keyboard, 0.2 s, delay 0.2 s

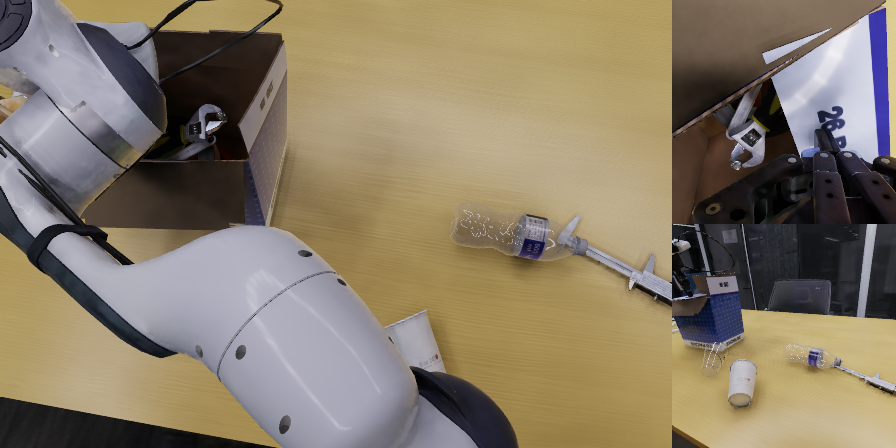R -272 749 422, -3 96 28, -83 -19 53, 0. Camera 989, 0 94 34, 100 0 0

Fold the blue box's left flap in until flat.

-
